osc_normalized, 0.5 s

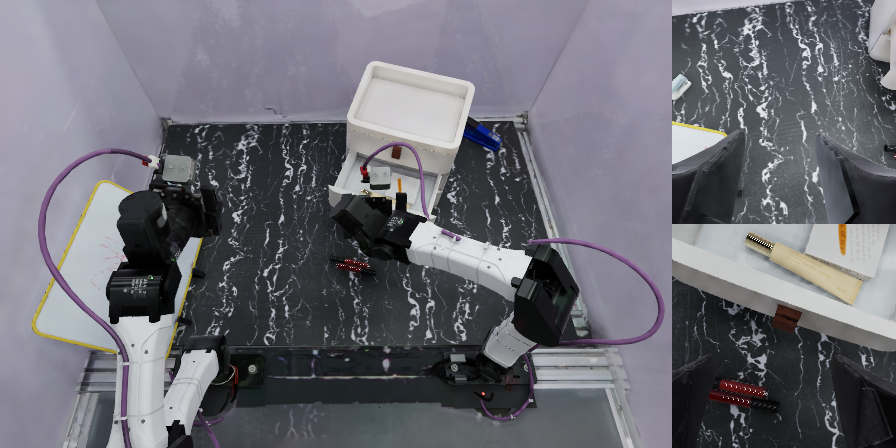R 300 -52 163, 81 -8 -58, -3 -100 9, 84. L 251 286 323, 94 -14 -31, -14 -99 0, 54. Camera -178 32 975, 50 0 -87, -1 -100 -1

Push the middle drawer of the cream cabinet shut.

[0.155, -0.078, -0.231, -0.033, -0.202, -0.249, -0.83, 0.000, 0.000, 0.000, 0.000, 0.000, 0.000, -0.19]
